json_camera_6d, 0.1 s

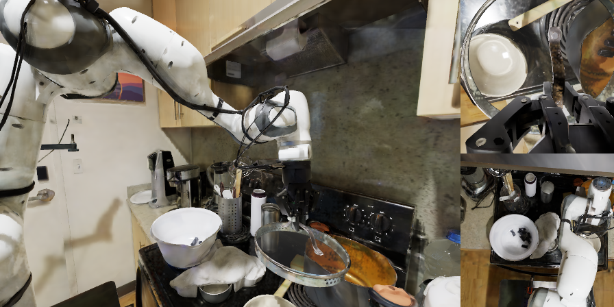R 178 186 481, 1 100 -5, 92 1 39, 13. Camera 502, -1 -99 -13
{"arm": {"position": [0.178, 0.186, 0.481], "rotation": [-0.392, 0.047, 0.919, 0.920, 0.010, 0.392], "gripper": 0.013}}

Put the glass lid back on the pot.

{"arm": {"position": [0.216, 0.187, 0.505], "rotation": [-0.395, 0.027, 0.918, 0.918, 0.038, 0.394], "gripper": 0.000}}
